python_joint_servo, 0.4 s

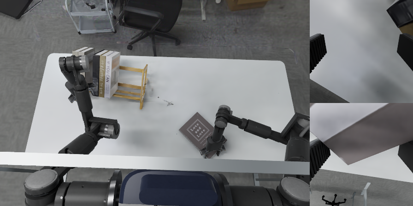R joints -43 58 12 -104 71 99 56, 198 -288 18, -36 -8 -93, 24 -97 -1, 74. L joints -130 -105 89 -103 22 144 -32, 461 417 217, -4 3 -100, 65 -76 -5, 75. Camera 62 51 1269, 34 0 -94, 3 -100 1
right.servo_j([-0.745, 1.009, 0.218, -1.819, 1.231, 1.729, 0.973])
right.gripper.move(0.074)
left.servo_j([-2.262, -1.827, 1.558, -1.797, 0.389, 2.516, -0.560])
left.gripper.move(0.075)

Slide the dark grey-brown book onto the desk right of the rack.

right.servo_j([-0.697, 1.004, 0.191, -1.805, 1.215, 1.705, 0.909])
